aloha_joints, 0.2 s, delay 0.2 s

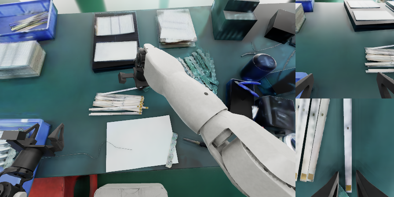R joints -51 -22 65 57 21 -17 73, 682 -74 14, -4 17 -98, 98 21 0, 24. L joints -30 3 2 -125 5 25 1, 451 234 134, 94 -3 -35, -3 -100 3, 89. Camera 333 -113 624, 42 0 -91, 0 -100 0
[-0.528, 0.059, 0.029, -2.181, 0.087, 0.439, 0.023, 0.99, -0.887, -0.378, 1.130, 0.995, 0.358, -0.290, 1.279, 0.27]

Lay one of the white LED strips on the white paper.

[-0.529, 0.060, 0.033, -2.177, 0.089, 0.434, 0.026, 0.99, -0.888, -0.377, 1.128, 0.993, 0.358, -0.292, 1.283, 0.22]
